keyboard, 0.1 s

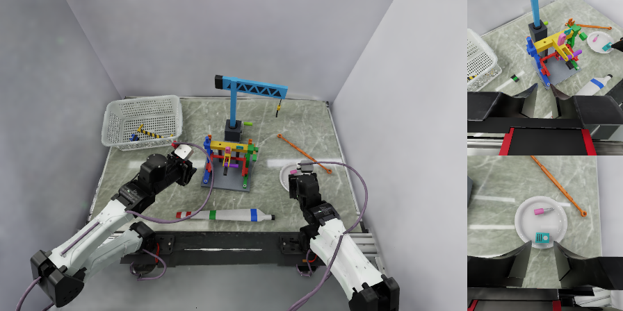R 295 870 369, 13 58 80, 98 -20 -1, 50. L -138 749 387, 54 41 73, 80 -1 -60, 30. Camera 952, 2 86 50, 100 -2 0

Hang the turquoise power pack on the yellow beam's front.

-
